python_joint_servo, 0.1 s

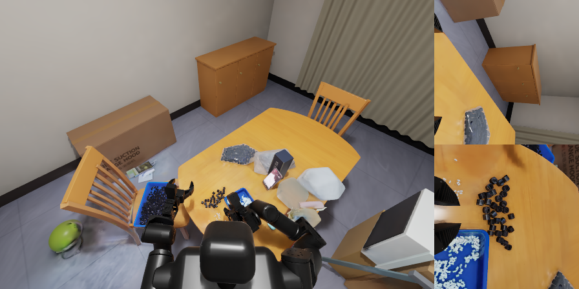R joints -32 -36 39 -137 -123 62 -86, 346 -30 112, 54 36 -76, 55 -83 0, 22. L joints 1 9 9 -158 15 76 -4, 475 221 211, 96 -16 -25, -17 -99 -1, 94. Camera -62 22 1109, 67 1 -75, 0 -100 -1
right.servo_j([-0.563, -0.622, 0.682, -2.395, -2.141, 1.080, -1.504])
right.gripper.move(0.022)
left.servo_j([0.017, 0.152, 0.153, -2.753, 0.267, 1.335, -0.068])
left.gripper.move(0.094)

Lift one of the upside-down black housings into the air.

right.servo_j([-0.565, -0.586, 0.708, -2.364, -2.096, 1.085, -1.498])
right.gripper.move(0.021)
